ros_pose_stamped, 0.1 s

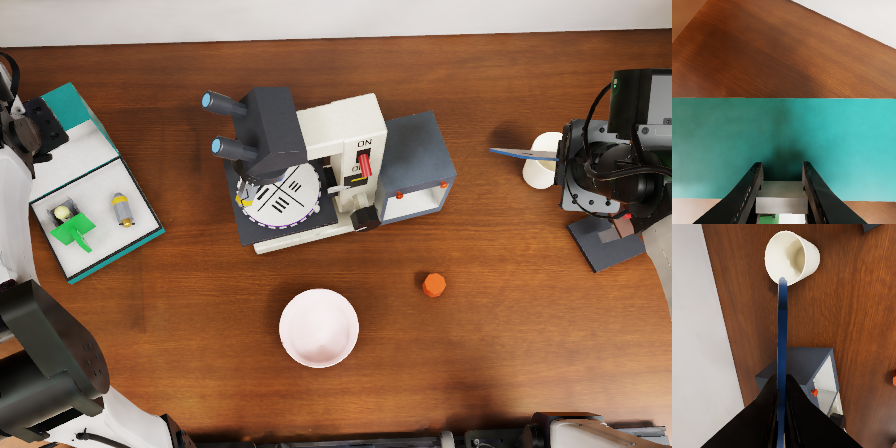R 348 -268 263, 54 -3 -84, -84 9 -54, 4. L 451 455 197, 53 33 -78, 52 -85 0, 26. Camera 24 44 888, 37 -3 -93, -4 -100 1
right_pose: {position: {x: 0.3481, y: -0.2677, z: 0.2625}, orientation: {x: -0.645, y: 0.711, z: -0.201, w: 0.198}}
right_gripper: {position: 0.0042}
left_pose: {position: {x: 0.4506, y: 0.4547, z: 0.1972}, orientation: {x: -0.908, y: -0.255, z: -0.320, w: 0.092}}
left_gripper: {position: 0.0264}

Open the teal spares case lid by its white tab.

right_gripper: {position: 0.0000}
left_pose: {position: {x: 0.4589, y: 0.4600, z: 0.1973}, orientation: {x: -0.910, y: -0.252, z: -0.316, w: 0.089}}
left_gripper: {position: 0.0238}
